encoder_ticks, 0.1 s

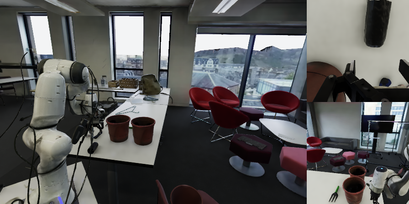R joints 27 13 28 -134 -12 150 7, 302 441 131, 5 6 -100, -85 53 -1, 74. Camera 38 -740 735, 56 78 -28, 82 -57 3
2356,2196,2363,518,1912,3760,2123,74

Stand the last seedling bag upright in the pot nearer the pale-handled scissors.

2379,2249,2343,546,1889,3741,2173,74
